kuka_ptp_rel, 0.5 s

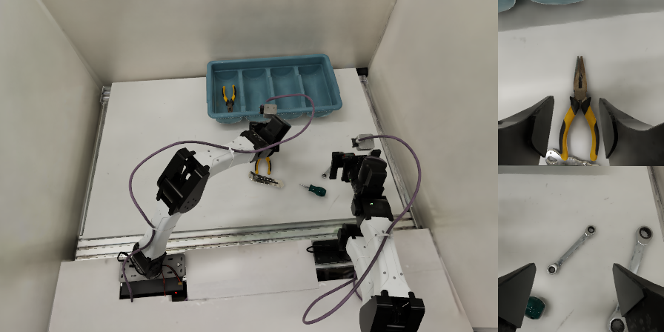R joints -9 30 19 -12 -3 -6, 252 -338 147, 91 -8 -39, -6 -100 7, 85. L joints -52 129 101 -24 -33 -33, 396 -84 81, 75 -8 -66, -13 -99 -2, 53. Camera -179 10 979, 47 -3 -88, -9 -100 -1

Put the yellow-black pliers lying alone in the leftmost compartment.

L: PTP_REL {A1 1.52, A2 6.31, A3 3.54, A4 4.04, A5 1.14, A6 1.72}
L: GRIP(53.7)
